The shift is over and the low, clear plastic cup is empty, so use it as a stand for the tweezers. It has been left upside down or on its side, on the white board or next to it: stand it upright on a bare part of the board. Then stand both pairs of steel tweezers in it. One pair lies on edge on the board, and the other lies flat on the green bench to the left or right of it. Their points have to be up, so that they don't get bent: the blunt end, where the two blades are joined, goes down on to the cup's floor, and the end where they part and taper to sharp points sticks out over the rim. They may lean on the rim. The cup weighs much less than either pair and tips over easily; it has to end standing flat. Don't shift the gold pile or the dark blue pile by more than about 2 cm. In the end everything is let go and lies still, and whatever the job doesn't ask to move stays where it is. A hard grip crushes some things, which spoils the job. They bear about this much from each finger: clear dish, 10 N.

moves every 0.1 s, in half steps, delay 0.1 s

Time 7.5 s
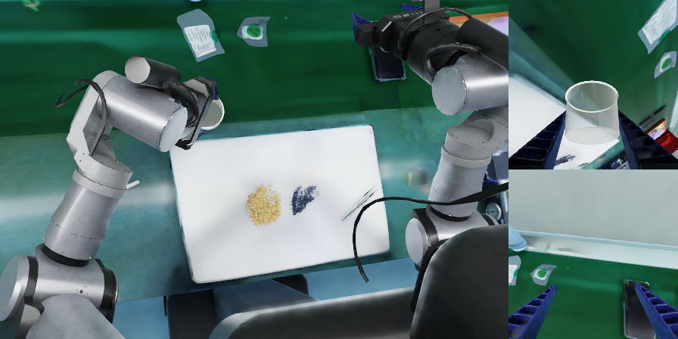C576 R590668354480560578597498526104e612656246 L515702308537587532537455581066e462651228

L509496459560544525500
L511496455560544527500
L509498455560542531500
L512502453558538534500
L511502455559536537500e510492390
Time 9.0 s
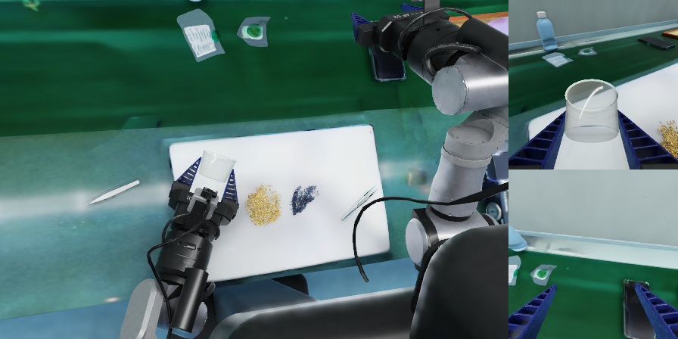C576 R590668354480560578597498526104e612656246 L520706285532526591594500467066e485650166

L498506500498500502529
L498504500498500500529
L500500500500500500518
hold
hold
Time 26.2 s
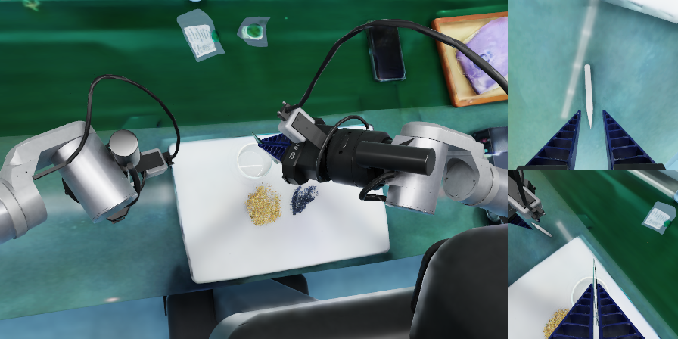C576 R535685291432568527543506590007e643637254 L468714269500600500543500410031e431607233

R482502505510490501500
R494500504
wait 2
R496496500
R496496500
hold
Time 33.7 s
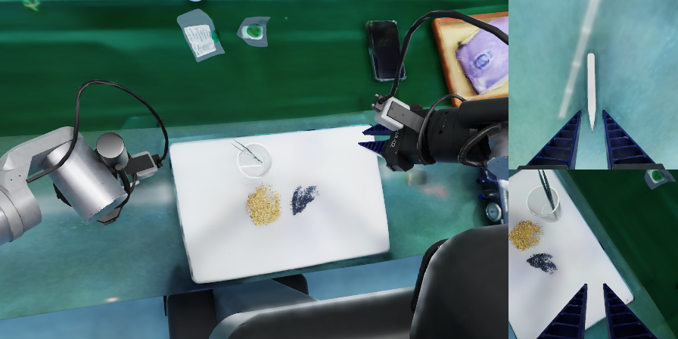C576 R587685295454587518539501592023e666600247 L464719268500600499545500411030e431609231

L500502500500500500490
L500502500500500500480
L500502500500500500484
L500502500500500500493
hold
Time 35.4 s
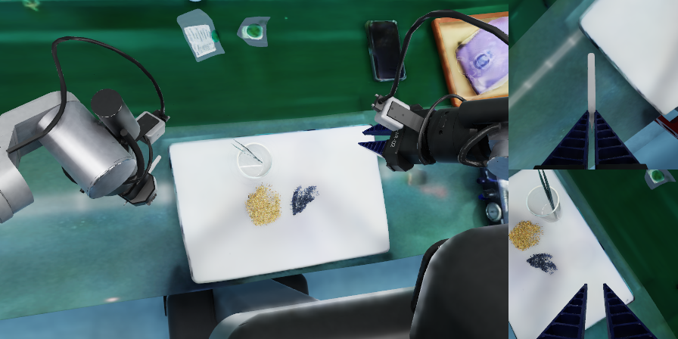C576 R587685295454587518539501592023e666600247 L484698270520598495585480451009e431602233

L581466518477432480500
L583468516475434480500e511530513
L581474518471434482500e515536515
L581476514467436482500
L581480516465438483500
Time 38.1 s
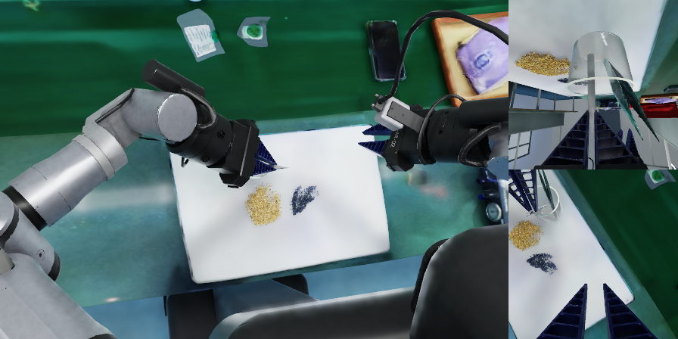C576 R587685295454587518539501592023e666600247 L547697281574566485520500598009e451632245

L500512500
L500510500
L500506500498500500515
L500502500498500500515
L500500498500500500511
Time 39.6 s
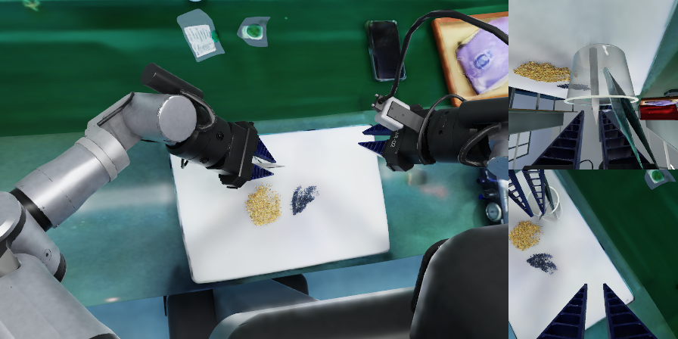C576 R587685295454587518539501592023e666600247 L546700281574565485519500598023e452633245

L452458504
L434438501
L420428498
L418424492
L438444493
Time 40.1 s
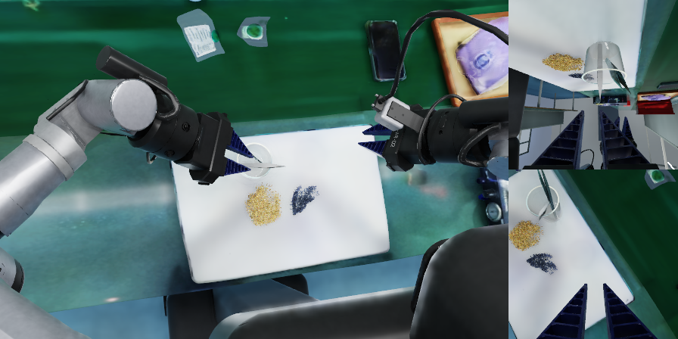C576 R587685295454587518539501592023e666600247 L531687281574565485519501598023e442625241

L460464495
L484482495
L496494500
L502498498
hold
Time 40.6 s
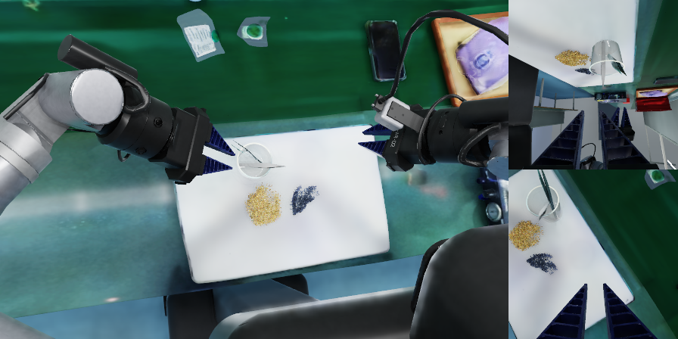C576 R587685295454587518539501592023e666600247 L523680281574566486519500598023e437619237

hold
hold
hold
hold
hold
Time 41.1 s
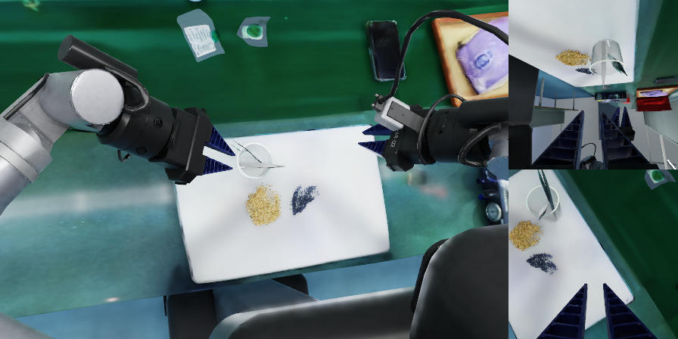C576 R587685295454587518539501592023e666600247 L524680281574566486519500598023e437619237

hold
hold
hold
hold
hold
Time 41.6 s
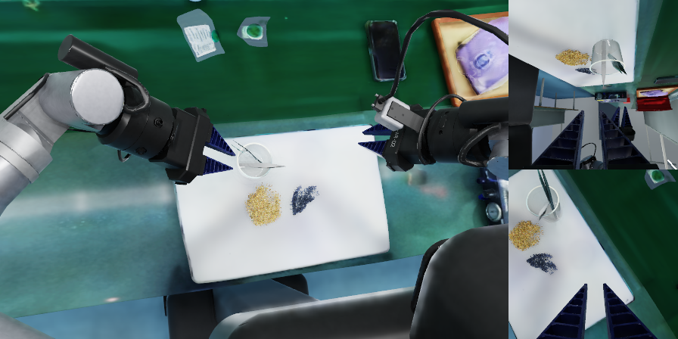C576 R587685295454587518539501592023e666600247 L524680280574566485519500598023e437619237

done
